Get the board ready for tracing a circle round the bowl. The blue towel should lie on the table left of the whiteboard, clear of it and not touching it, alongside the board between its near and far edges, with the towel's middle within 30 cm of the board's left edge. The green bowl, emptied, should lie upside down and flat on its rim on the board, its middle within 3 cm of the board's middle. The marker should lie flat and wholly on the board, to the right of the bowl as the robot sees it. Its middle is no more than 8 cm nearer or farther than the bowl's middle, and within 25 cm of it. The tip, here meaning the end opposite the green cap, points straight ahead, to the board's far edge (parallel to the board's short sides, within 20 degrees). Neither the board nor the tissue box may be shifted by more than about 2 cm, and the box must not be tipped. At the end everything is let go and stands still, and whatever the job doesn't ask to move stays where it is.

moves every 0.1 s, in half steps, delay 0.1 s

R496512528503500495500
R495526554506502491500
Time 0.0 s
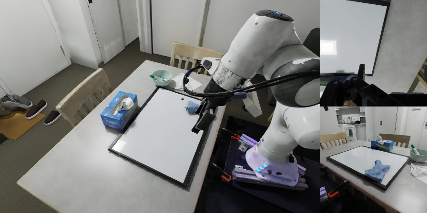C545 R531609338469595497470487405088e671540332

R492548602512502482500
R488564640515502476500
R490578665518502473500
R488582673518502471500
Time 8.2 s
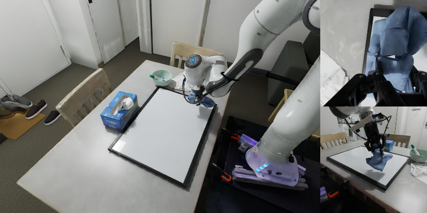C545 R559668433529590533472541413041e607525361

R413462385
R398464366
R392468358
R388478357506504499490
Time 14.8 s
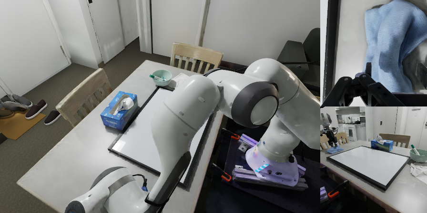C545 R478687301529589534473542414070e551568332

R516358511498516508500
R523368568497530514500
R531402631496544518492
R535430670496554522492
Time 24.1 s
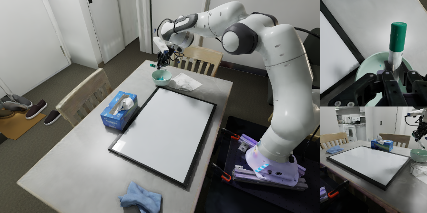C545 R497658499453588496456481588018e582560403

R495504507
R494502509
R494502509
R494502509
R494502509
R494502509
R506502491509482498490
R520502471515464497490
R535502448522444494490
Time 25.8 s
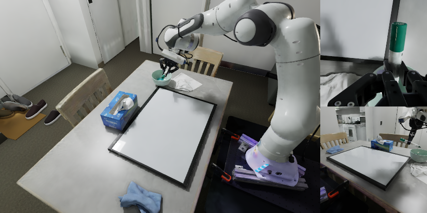C545 R510662479469594491406471520018e588547394

R576508397532416494490
R575512399532414492490
R575514399532414492490
R575520401532414492490
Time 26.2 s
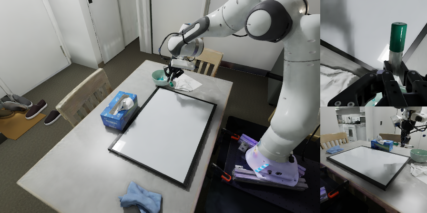C545 R518665467476597493406475476018e592541388

R574526403532416494490
R574530405532416494490
R576534407532416492490
R575538411532418492490
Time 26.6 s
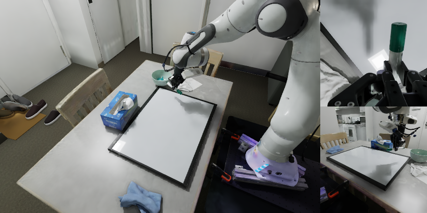C545 R526672455482598499423485438018e595536383

R572540412530420494490
R564552423525434495490
R558564436519448496490
R546566454513466498490
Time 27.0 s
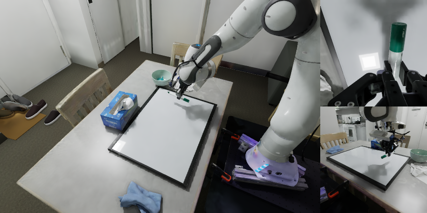C545 R533681444484599505448496415018e595535381

R532568472508480500490
R521558488506488501490
R513550496504492501490
R508532502504494501490
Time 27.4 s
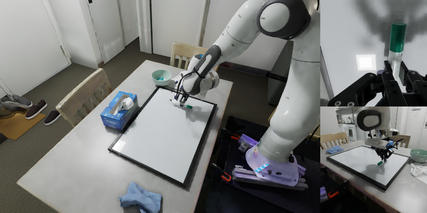C545 R537690440485599507454499411018e594537384

R505516503504494501490
R503504505504494503526
R503498507504494503526
R503498507504494503526
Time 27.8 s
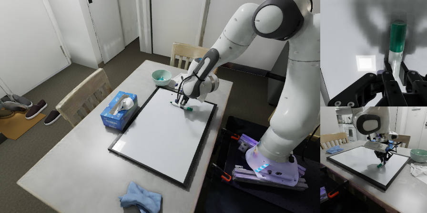C545 R537692440485599507454499411026e593539386

R505498505502496502518
R505500503502496500509
R504500501
hold
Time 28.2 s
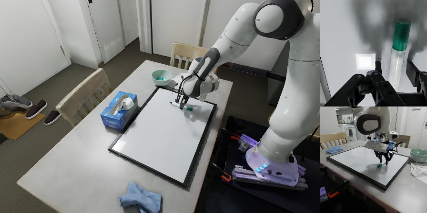C545 R537692441484598508456500410044e593539386

R503500496
R503502496
R503500496
hold
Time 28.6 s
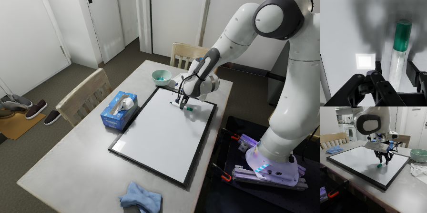C545 R537692441484598508456500410044e593539386

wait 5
R498468500
R498438500
R496394509502516500500
R497360516502530500500
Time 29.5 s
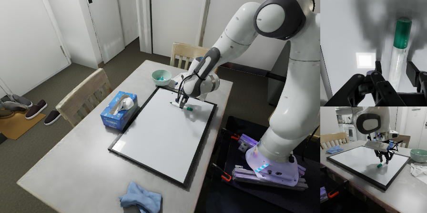C545 R536688442483598509456501410044e595537383

R494366529502556500500
R491384537504574503500
R489414545504586503500
R486436552504590503500
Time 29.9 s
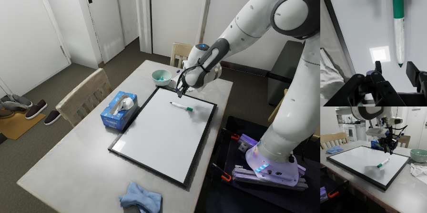C545 R534670449485597518432503427044e598531374

R484448560504594503500
R480452567505596503500
R479454575509596504500
R476458581516594503500
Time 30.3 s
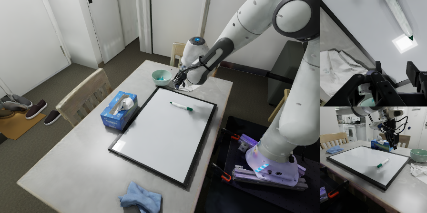C545 R531662456491596527407502464044e596530370

R474468589524592503500
R473476595530590502500
R469486602542586502500
R468492608551582502500
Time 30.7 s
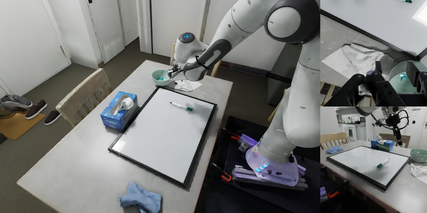C545 R528657467502591540400500506044e589533369

R468498612563574500500
R465502613570568498500
R463508615579558493500
R460510617585552491500
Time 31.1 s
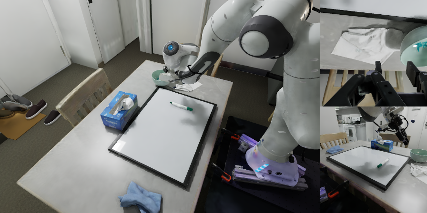C545 R525659479518577560408493538044e573543365

R459512612588542487500
R457510606586532487500
R461502582565520489500
R466492558544510493500
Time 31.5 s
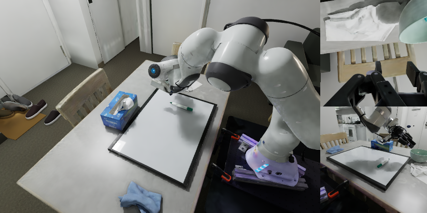C545 R522663490535552578415482550044e554561359

R476480540527506495500
R484470527518504500500
R488466518512504500500
R491470513510504502500
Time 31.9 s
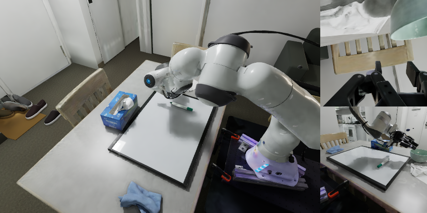C545 R520663494536544582415479549044e549570358

R493480507508504502500
R494490501
R498500498
R500504498
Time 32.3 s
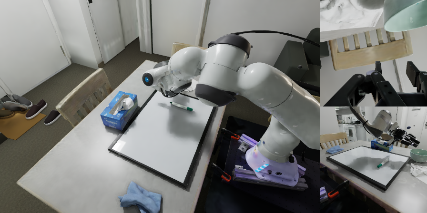C545 R519660495537541583416477549044e549571358

R502506498
R502504500
hold
hold
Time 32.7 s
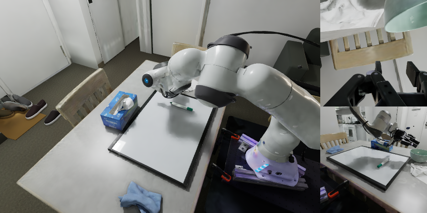C545 R519661495538541583416477549044e548572358

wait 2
R504518513
R507536526
R511562539
R511582547
R503590537
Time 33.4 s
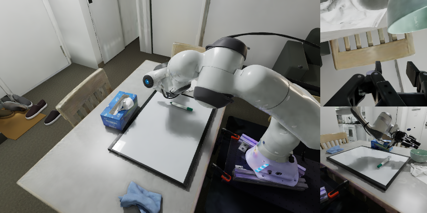C545 R522665498539540583416478550044e547575360

R497588526
R489574514
R486562507495496503500
R485542503495498505500
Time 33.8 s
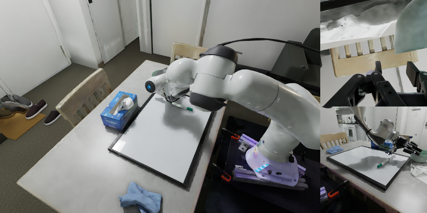C545 R523675501539538584416478549044e545582363

R489530504495498505500
R491520504495500507460
R493518503495500507460
R495518503493500507460
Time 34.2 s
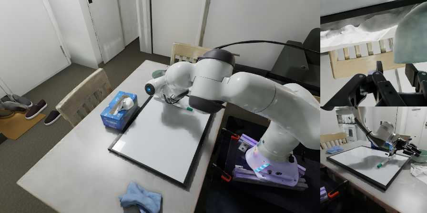C545 R522677501539538584415478549031e545584364

R496518501493500505469
R498516502493500505478
R498512500495500503488
R498508500496500501495
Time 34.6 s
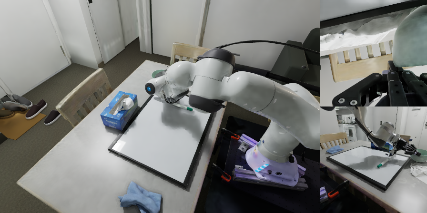C545 R521678502538540584416477549005e545584364

R496508497496500499495
R497506495496498499495
R499506496
R499506496
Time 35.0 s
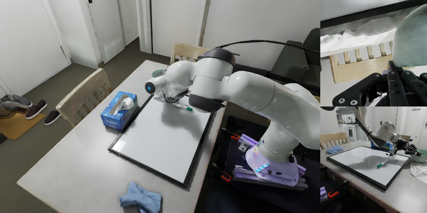C545 R521678502538541583416477549005e545584365

R499506496
R499506496
R499476496
R499446496
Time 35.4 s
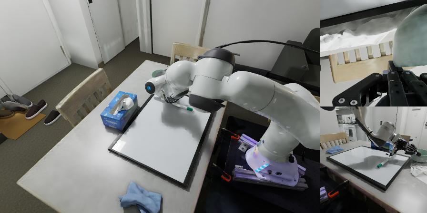C545 R521678502538541583416478549005e545584365

R499418496
R507390495
R515400495
R522422492
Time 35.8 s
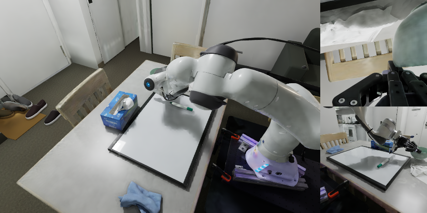C545 R518669503535543583415478547005e547579364

R525448489502506498495
R525464489505506497495
R520472490505504497495
R516478493505504497495
